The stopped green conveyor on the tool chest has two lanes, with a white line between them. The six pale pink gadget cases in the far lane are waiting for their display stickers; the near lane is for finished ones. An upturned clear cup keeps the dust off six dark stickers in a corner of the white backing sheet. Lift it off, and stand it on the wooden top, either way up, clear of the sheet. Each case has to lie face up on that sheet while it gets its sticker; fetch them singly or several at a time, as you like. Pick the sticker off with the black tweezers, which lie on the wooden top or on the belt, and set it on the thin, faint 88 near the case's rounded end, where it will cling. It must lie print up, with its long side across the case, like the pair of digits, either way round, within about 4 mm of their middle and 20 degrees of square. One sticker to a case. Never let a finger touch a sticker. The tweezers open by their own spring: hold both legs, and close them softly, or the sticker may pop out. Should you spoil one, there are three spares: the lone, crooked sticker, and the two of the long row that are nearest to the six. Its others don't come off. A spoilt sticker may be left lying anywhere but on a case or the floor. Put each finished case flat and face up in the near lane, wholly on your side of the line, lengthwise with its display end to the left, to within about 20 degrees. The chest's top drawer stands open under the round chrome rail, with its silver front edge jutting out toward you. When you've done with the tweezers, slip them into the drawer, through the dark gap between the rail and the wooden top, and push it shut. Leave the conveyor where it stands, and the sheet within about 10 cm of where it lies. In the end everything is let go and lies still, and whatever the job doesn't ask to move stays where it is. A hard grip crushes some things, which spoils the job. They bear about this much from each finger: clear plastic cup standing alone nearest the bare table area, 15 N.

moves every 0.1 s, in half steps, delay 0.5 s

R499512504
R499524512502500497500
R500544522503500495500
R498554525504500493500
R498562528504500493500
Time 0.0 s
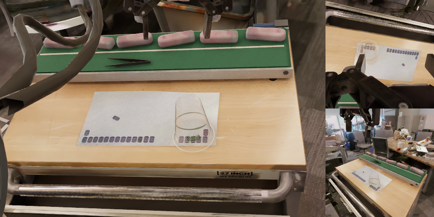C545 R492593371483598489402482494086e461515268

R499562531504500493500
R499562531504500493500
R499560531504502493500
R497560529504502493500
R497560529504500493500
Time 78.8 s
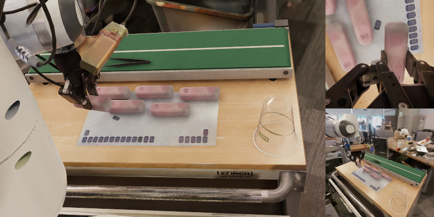C545 R436657408500600499472499404030e455520318

R497528508
R499522504
R499514504
R499512504
R499514504
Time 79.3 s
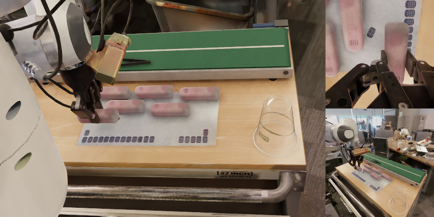C545 R437665404500600499486499401030e455520320

R499516504
R499516504
R498512506
R498508506502500501514
R499502504502500501511
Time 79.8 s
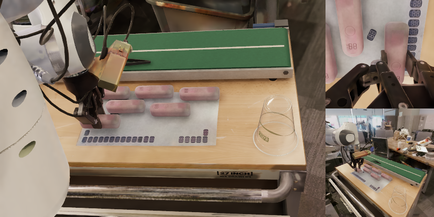C545 R437669404500600499486499401030e455522323

R501500503500500500511
R501500503500500500506
hold
hold
hold
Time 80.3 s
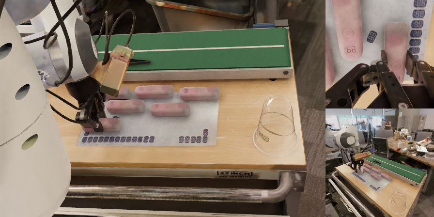C545 R437671404500600500486500401035e455523325

hold
hold
R499486502
R499472502
R502458501500510500500
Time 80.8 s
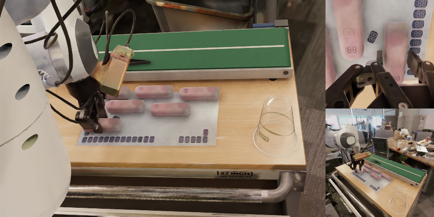C545 R437671405500600500486500401041e455522324

R502454501499518502500
R504466505497526501500
R503476509498532499500
R504482512500536500500
R502482511500538500500
R505480511500538500500
R504478512499538497500
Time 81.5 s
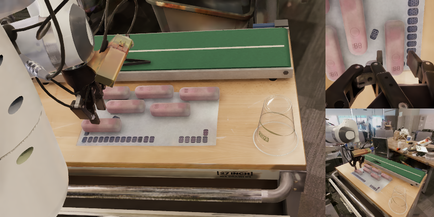C545 R438662406500600499470499405041e455520320

R502480511498538499500
R502480511500538500500
R504482512500538500500
R505484511500536500500
R504486515498536499500
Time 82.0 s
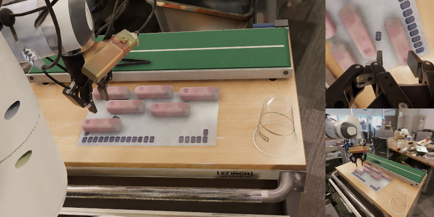C545 R440657410500600499438499422041e456520319

R506490516498538499500
R507496519498538499500
R506498521500538500500
R506498521500538500500
R506498521500538500500
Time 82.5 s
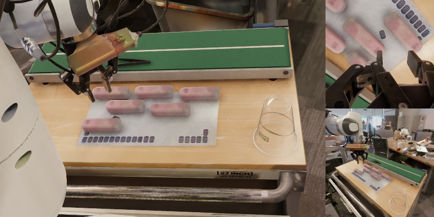C545 R441653413500600499416499445041e456520319

R504498522500538500500
R504498522500538500500
R506498521498538499500
R506498521497538501500
R507498522499536502500
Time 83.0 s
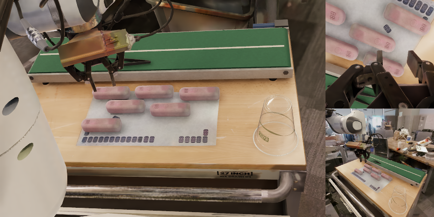C545 R444652419500600499402500483041e456521322

R507498522500536500500
R507498519500538500500
R503498521500538500500
R507498522500538500500
R506498521498538499500
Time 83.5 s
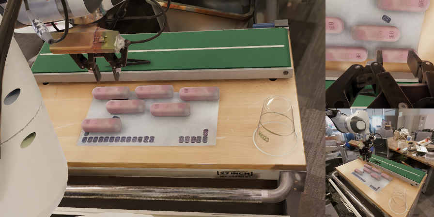C545 R446652424499600498402500519041e456523326

R506498521497538501500
R504496522499538502500
R507496522500538500500
R506498521500538500500
R504498522500538500500
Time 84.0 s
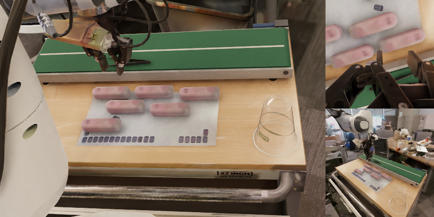C545 R448651429499600498413500549041e455525328

R507498522500538500500
R506498521498538499500
R506498521499536502500
R506498523499536502500
R507498522500538500500
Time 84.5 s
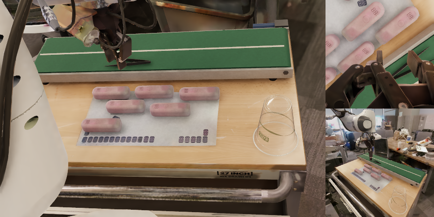C545 R450651435498600499437500577041e455527332

R504496522500538500500
R503498521500538500500
R508498520500538500496
R505498518500534500500
R501498513499522502500
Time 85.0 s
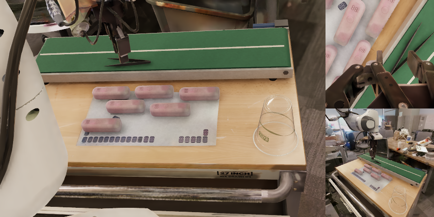C545 R453650440497600499468500595041e454529335

R502498511499518502500
R504498512500522500500
R504500512500522500500
R502500511500520500500
R504500512500520500500
